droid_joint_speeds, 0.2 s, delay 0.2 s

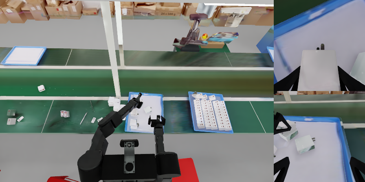R joints 4 4 -1 -106 -5 -1 31, 447 -223 116, 94 0 -33, 0 -100 -2, 99. L joints 55 3 -66 41 49 5 -39, 626 -81 66, 53 -37 -76, -58 -82 0, 55. Camera -116 -16 1338, 57 -3 -82, -2 -100 2

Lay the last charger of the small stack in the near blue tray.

[0.00, 0.00, 0.00, 0.00, 0.00, 0.00, 0.00, 0.01, 0.03, 0.02, 0.00, -0.03, 0.00, 0.01, -0.03, 0.18]
